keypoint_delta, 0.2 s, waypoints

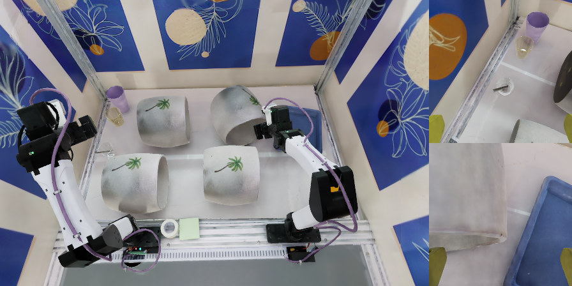R 216 836 572, -2 70 71, 96 -19 22, 92. L -459 605 402, -34 67 66, 89 0 46, 93. Camera 988, -2 86 50, 100 2 0

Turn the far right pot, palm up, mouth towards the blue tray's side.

R498510523508493505487498502 L500500500500500500500500500
